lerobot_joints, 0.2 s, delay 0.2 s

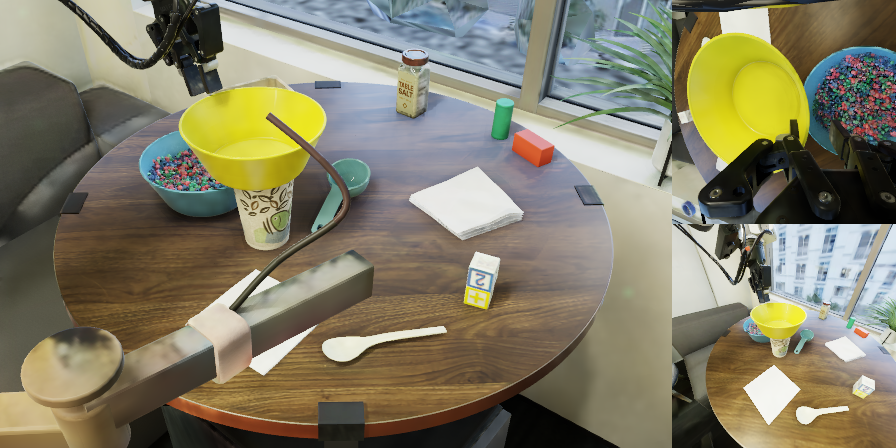R joints 15 18 9 -82 -25 89 24, 604 134 190, -2 -42 -91, -1 91 -42, 36. Camera 145 -543 583, 57 55 -61, 70 -72 0
{"j1.pos": 15.0, "j2.pos": 17.8, "j3.pos": 8.5, "j4.pos": -81.8, "j5.pos": -24.9, "j6.pos": 88.9, "j7.pos": 23.8, "grip.pos": 41}

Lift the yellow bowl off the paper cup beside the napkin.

{"j1.pos": 13.3, "j2.pos": 14.6, "j3.pos": 8.1, "j4.pos": -90.2, "j5.pos": -24.8, "j6.pos": 95.8, "j7.pos": 24.2, "grip.pos": 26}
